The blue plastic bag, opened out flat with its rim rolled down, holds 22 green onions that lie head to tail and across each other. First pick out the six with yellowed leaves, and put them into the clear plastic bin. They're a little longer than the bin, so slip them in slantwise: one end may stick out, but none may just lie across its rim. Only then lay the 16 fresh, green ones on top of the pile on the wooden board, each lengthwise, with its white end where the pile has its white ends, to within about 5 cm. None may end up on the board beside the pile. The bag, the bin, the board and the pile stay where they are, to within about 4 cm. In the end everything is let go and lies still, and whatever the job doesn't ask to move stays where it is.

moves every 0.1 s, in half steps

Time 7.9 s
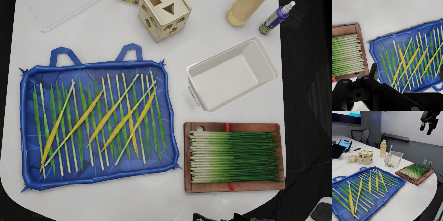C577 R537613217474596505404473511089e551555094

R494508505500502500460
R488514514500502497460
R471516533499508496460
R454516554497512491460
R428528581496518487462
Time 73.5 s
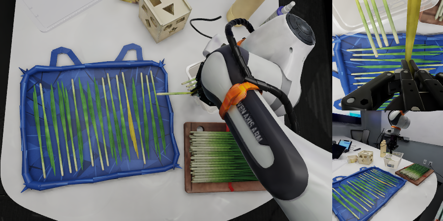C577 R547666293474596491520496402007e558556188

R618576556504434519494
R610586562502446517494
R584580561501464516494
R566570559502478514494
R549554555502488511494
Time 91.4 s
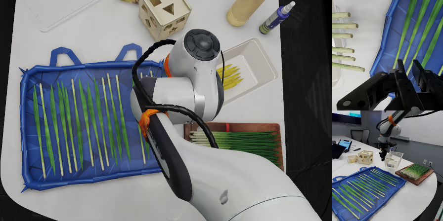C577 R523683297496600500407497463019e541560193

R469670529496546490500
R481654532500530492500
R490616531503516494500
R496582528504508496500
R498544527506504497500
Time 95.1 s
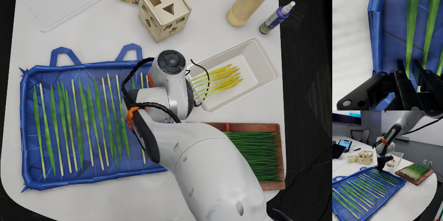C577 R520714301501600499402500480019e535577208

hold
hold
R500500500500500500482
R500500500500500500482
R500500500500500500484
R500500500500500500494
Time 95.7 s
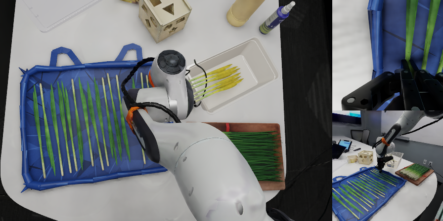C577 R520714301501600499402500480006e535577208

R500500500500500500494
R500500500500500500495
R500488500
R500476500
R500442500
R502412496
R505362487497496500495
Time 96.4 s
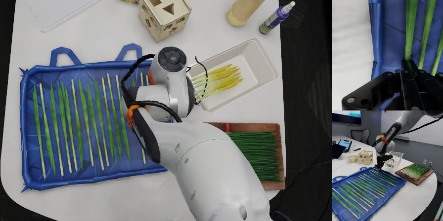C577 R520709304500600501402500479006e536575206

R511324476494494500495
R528298463494482500495
R543290449494474500495
R569308424494456497495
R588330404493442498495
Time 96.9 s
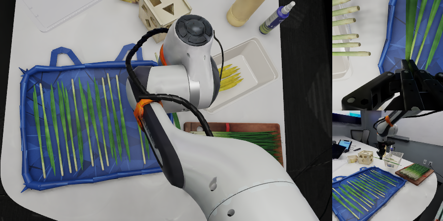C577 R525675303500600502406501465006e540560194

R609370382493426498495
R623402371493416498495
R632440363494410500495
R633464359494406500495
R631488359494404500495
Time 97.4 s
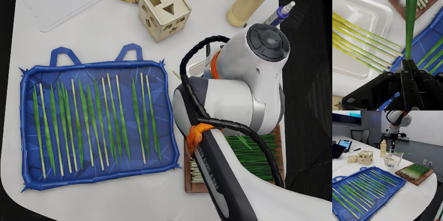C577 R550661287501600500436501423006e549548177

R628502361497402500495
R626528368500406500495
R624548375501408501495
R608590390501422501495
R591620404503436500495
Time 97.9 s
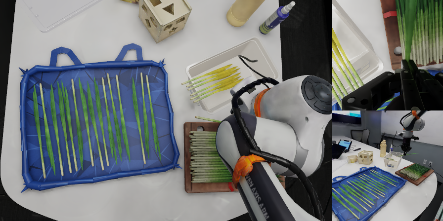C577 R575669268501600498487499401006e553545168

R557646430503458500495
R531660452501474501495
R511644473501488501495
R502622490503494503495
R500586497
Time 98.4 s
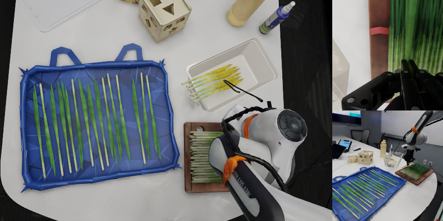C577 R581696260502600499501499400006e556550179

R497558500
R496528501
R497508503
R497496503
R497492503
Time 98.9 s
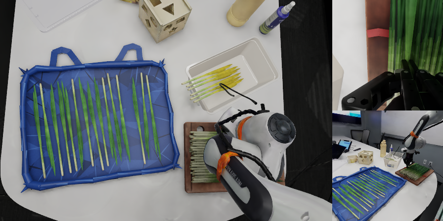C577 R581702260502600499502499400006e557552184

R497492503
R497492503
R499492501
R499492499
R499494499
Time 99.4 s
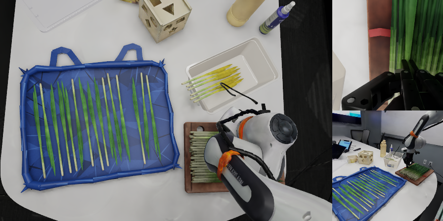C577 R581702261501600500502500400006e557552184

R499494499
R497496497
R499498496
R497498494
R499500493
R499500493
R499500493
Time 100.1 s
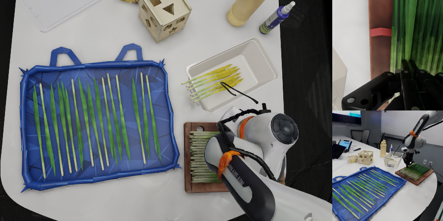C577 R581701261501600501502500400006e557552183

R499500496
hold
hold
hold
hold
R500500500497500500514
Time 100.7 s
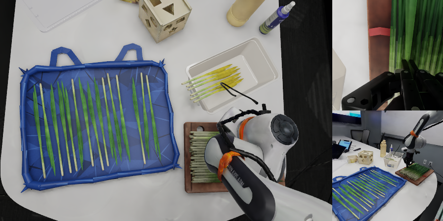C577 R581701260501600500502500400006e557552183

R500500500497500500513
R500488500497500500513
R500478500
R496448501497502500500
R494422503499504499500
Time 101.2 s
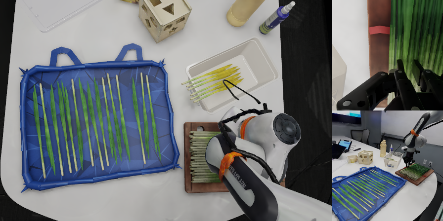C577 R580698260500600500502500400019e556551180

R475388515499518499500
R457362524499530499500
R429352539499546499500
R411352548499556496500
R393374559499568496500
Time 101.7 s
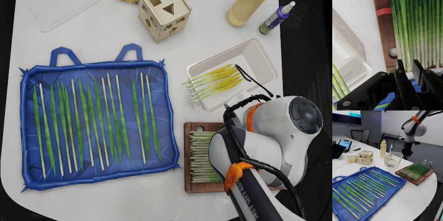C577 R569674266499600501480501402019e553545168

R383398566496576496500
R376434572496584496500
R374462579494588497500
R374500585496590496500
R374530591493592496500
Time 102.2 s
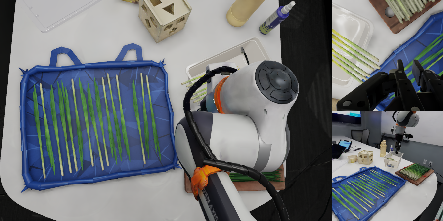C577 R544660277498600502434500425019e548545167

R379574594493588496500
R384604592493584496500
R398636590495576494500
R408658589497570494500
R422676581499560493500
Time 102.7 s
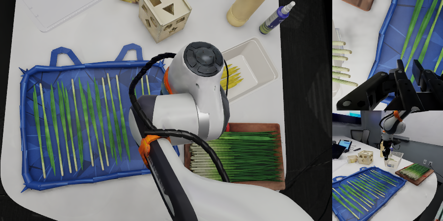C577 R523677287498600499407497463019e542553184

R434686576500552494500
R454676562502536493500
R471662551503524494500
R489626541503516494500
R499596534503510494500
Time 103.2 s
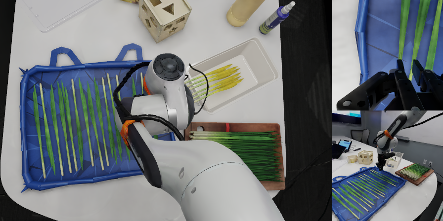C577 R515704292498600498402498480019e536567200

R502560528503508494500
R502536526503506494500
R499522523503504494500
R499518520502504496500
R501520516502504496500
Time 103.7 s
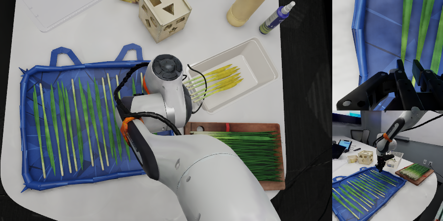C577 R515707294498600499402498482019e535570203

R501522513502504496500
R502522511
R501518510
R500510508
R501504504
